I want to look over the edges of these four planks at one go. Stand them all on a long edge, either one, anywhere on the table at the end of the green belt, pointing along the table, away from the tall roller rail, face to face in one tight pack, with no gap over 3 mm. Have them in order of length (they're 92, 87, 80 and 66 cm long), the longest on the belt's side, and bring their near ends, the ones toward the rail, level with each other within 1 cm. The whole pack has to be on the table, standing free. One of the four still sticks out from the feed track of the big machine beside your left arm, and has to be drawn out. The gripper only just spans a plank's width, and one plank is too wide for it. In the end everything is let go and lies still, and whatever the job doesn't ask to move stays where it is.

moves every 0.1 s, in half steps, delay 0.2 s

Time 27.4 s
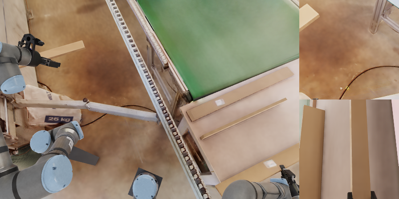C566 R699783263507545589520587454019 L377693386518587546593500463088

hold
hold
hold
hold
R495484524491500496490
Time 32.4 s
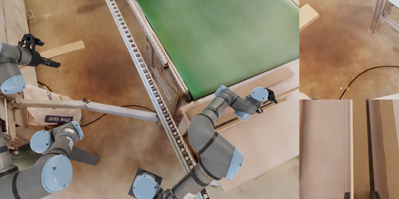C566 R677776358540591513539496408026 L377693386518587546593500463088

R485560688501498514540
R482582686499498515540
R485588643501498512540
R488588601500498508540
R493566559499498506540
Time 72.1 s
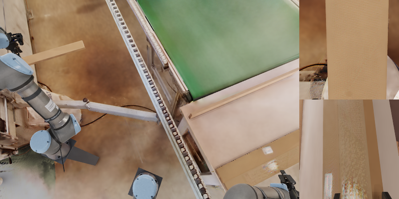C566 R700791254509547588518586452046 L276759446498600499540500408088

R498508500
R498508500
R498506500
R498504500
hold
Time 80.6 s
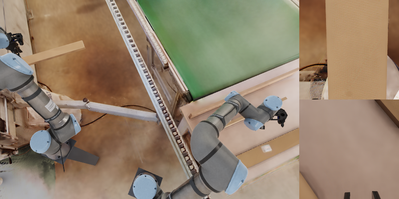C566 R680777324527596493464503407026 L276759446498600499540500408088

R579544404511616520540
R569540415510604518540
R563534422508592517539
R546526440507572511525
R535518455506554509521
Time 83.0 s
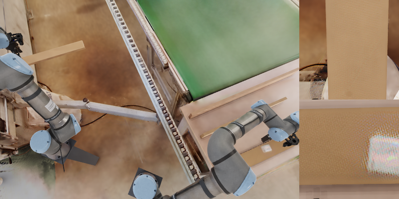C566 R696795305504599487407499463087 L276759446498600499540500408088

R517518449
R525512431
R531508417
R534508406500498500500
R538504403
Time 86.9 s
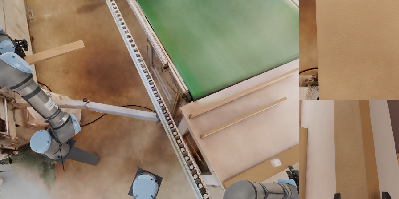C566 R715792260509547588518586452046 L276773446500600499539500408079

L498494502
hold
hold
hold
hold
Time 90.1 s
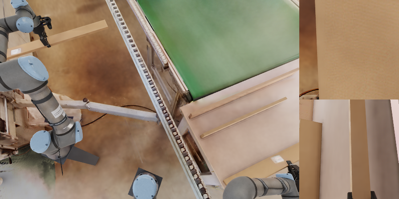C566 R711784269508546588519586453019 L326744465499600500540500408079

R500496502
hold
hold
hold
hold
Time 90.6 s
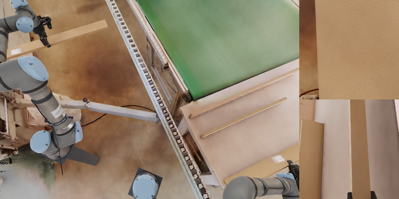C566 R711782269508546588520586453019 L326744465499600500540500408079

R496474511498500498490 L529498483498500498490
R492444520493500497490 L558494465
R484396538484500493490 L605488439493502497490
R479358554477500491490 L641482417489502496490
R473334572471500488490 L669478403487502495490
R466322586466500487490 L685476393487502495490
R458326604462500484490 L694474387487502495490
R453332619457500483490 L697474384485502495490
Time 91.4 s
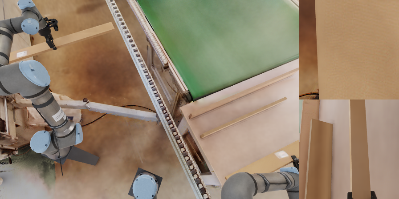C566 R709764277510555583523580445019 L344742455501600496539495408079

R445352639452500480490 L699474383485502495490
R438370653448500477490 L699474382485502495490
R433396669445500475490 L699476382482504494490
R430418680443500474490 L699476382482504494490
R425444687441500474490 L699476382480504492490
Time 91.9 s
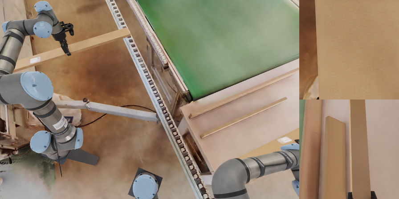C566 R701742297516572568530562428019 L374738438504599488538488408079

R425462693441500474490 L699476382478504493490
R423478696440502472490 L699476382475504491490
R422488698440502472490 L698478380474504492490
R422496698440502472490 L699476382472504492490
R422502698440500472490 L699476382471504490490
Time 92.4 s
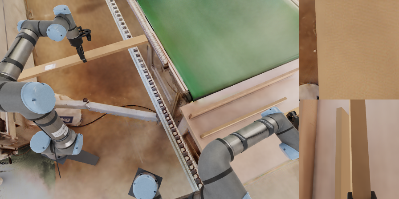C566 R690735326526586544537533413019 L404734420508597477535476409079

R430540680445500475490 L699480382467504491490
R438576662450500478490 L699482382467506489490
R456632616464500484490 L699482382462506488490
R472670578475500489490 L701482381462506488490
R485696544486500493490 L701482381460506486490
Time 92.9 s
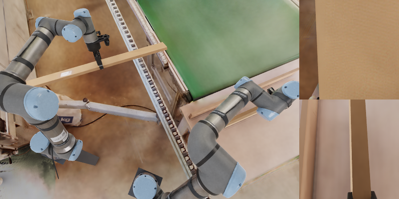C566 R679741353537591518539503408019 L434731403512592462531460414079

R492714520493500497490 L701482381458506487490
R495700507 L701482381456508485490
R498682500 L701484381454508486490
R500642498 L691484385454508486490
R500608498 L685486391454506486490
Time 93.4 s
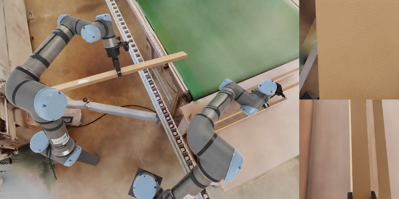C566 R678769359540591514539497408019 L464728385517581443524441423079

R502572498 L650490411460506488490
R502544498 L620492430469504491490
R502526498 L578496454480504494490
R502516498 L547498473487502497490
R502512498 L525500484493500497490
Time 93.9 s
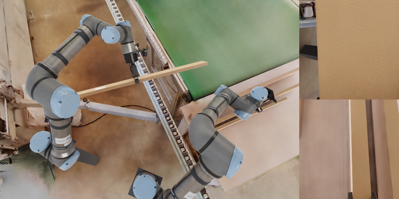C566 R678781359540591514539497408019 L487726372520567428518426436079

R500508498 L513502493
R500504498 L505502497
R500502498 L503504497
L502504498
hold
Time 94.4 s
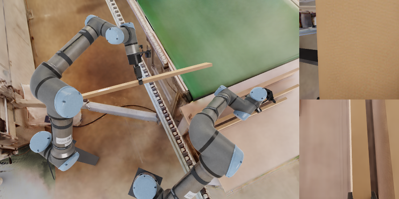C566 R678782359540591513539496408019 L490725370520565427517424437079

hold
hold
hold
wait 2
R500498498498500500514
R500496498498500500507
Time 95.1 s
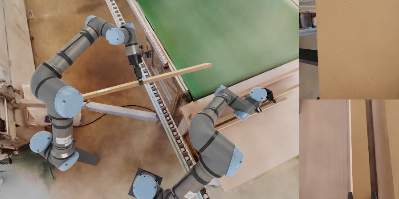C566 R678782359540591513539496408019 L490726370520564426517423438079

R500462498498500500507
R500426500500500500507
R461396501504502499507
R421372503510502500500
R367380503515504501500
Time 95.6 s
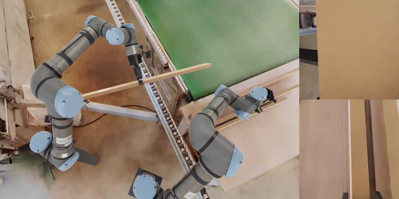C566 R677778358539591512539496408026 L490726370520564426517423438079

R328396500518504500500
R301410500521504501500
R287420499523504501500
R278426497523504501500
R274428497523506501500
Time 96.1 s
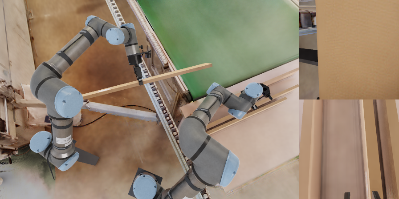C566 R655762358540590519537503407026 L490726370520564426517423438079

R274430496523506503500
R274430496523506503500
R274430496523506503500
R274430496523506503500
R274430496523506501500
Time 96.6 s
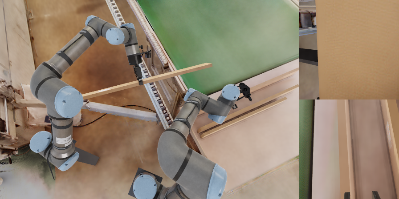C566 R621751358539588528534514407026 L490726370520564426517423438079

R274430496523504501500
R274432496523504501500
R275432495523504503500
R275432495523506503500
R275432495523506503500
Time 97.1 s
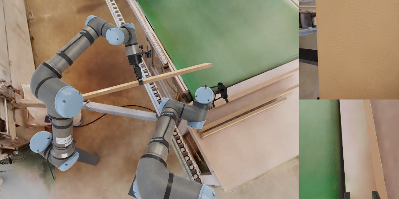C566 R587741358539584537531525408026 L490726370520564426517423438079

R275432495523506503500
R275432495523506503500
R275432495523504503500
R275432495523504503500
R275432495523504501500
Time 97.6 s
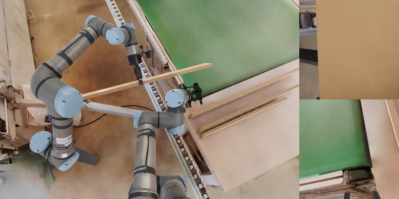C566 R553731357540580545528536411026 L490726370520564426517423438079

R274430496523504501500
R274430496523506501520
R274430496525506503520
R274426496525506503520
R274426496525504503520
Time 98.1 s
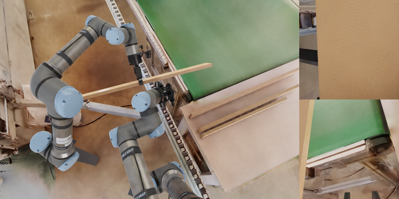C566 R519721357540575552525546415026 L490726370520564426517423438079

R281430500525504503511
R285434503527504502500
R342462517528506504500
R394488530528506504500
R441500528521504503500
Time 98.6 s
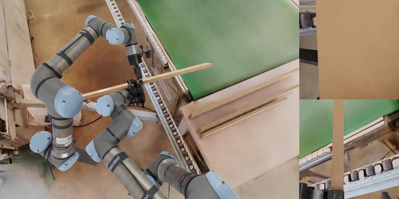C566 R486712357541568561523557421046 L490726370520564426517423438079

R472504521513502503500
R487506513506502501500
R494502508
R497502503
hold
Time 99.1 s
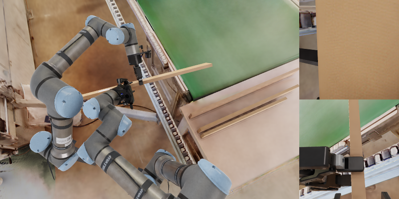C566 R479712360542563565520563425046 L490726370520564426517423438079

hold
hold
R510512516500498500487
R519526531500498500487
R529542547500498500487
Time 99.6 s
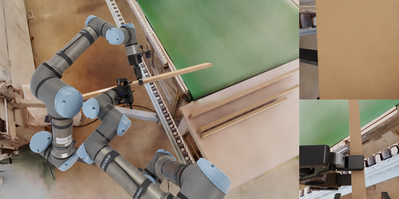C566 R479712361542563565520564426046 L490726370520564426517423438079

R537556555
R537554553500498498494
R533550548
R526536533
R517524521
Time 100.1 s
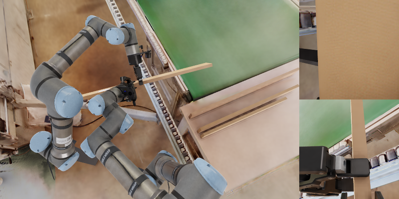C566 R483718368541563566521564426032 L490726370520564426517423438079

R511516512500500500467
R508510508500500500467
R505506503500500500467
R504504499
R504502499500500500475
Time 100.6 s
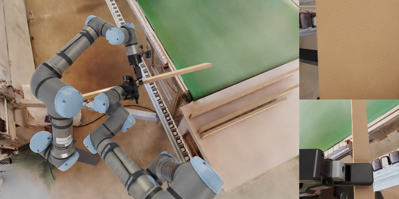C566 R485721371541563566521564426025 L490726370520564426517423438079

R504500499500500500480
R504500499500500500480
R504500499500500500480
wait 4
L500500498498502500514
L500500498498502500510
L500500498498502500509
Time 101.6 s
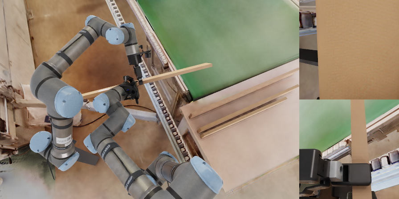C566 R485721371541563566522564426019 L490726370520564426517424438079

L502500498498502500510
L502502498500500500508
L502504500
L502504500
L500504500
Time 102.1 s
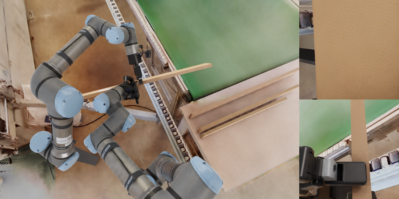C566 R485721371541563566522564426019 L490725370520564426516423438088

hold
hold
hold
hold
L499494506
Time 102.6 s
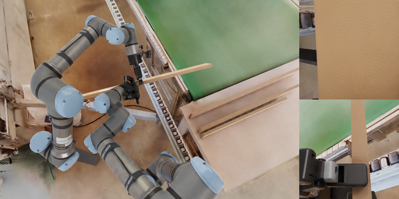C566 R485721371541563566522564426019 L490726370520564426517423438088

L496488511
L487458544
L478432577
R530500506496500499490 L456406604
R562500513491498498490 L435386619
R616500523485498495490 L415380615
R656500530480496492490 L401380606
